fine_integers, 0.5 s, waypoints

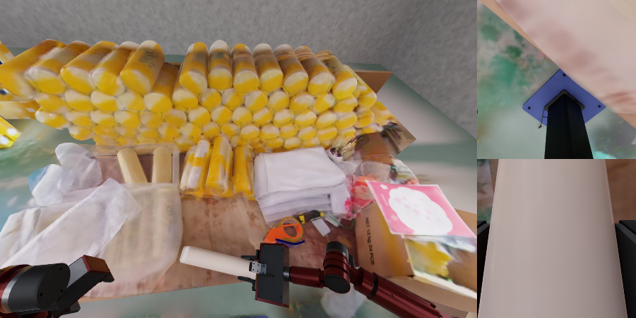R 411 -2 71, 19 75 -63, 97 -24 -1, 50. L 378 432 121, 0 -1 -100, 68 -73 1, 78. Camera 361 65 740, 61 -9 -79, -6 -100 6
41133,-221,7069,-19264,-14964,-9088,4956,37753,43241,12110,29154,11430,-79,7777

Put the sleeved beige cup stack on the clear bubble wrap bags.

55268,-8491,16668,-21363,-13255,-12044,3816,37753,43241,12110,29154,11430,-79,7756
